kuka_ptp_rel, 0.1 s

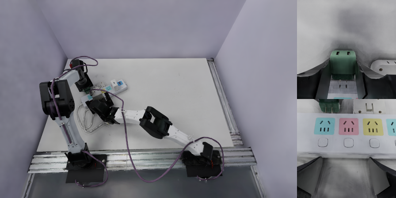R joints 67 157 124 6 34 14, 357 282 19, 82 45 -36, 49 -87 3, 87. L joints 8 123 88 -30 -10 -20, 466 385 19, 39 23 -89, 50 -87 0, 41. Camera -122 -1 857, 51 -3 -86, -4 -100 2

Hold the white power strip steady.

R: PTP_REL {A1 0.00, A2 -0.19, A3 -0.29, A4 0.61, A5 -0.02, A6 0.07}
R: GRIP(86.9)
L: PTP_REL {A1 0.00, A2 -0.09, A3 -0.15, A4 0.05, A5 0.00, A6 0.00}
L: GRIP(0.0)
